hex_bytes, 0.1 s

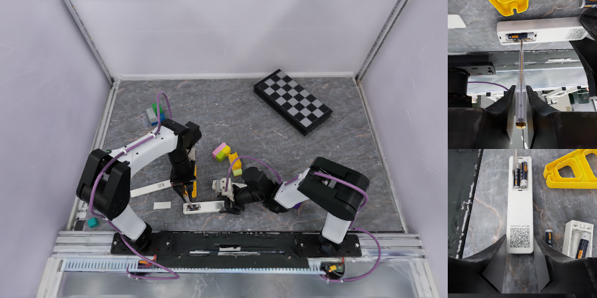R -37 932 294, -89 45 -6, -7 0 100, 36. L -140 843 297, 11 93 -36, 99 -9 7, 13. Camera 953, -2 87 49, 100 3 0

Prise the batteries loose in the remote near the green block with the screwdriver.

800800800800800800B378008008008087FE7FDFFF
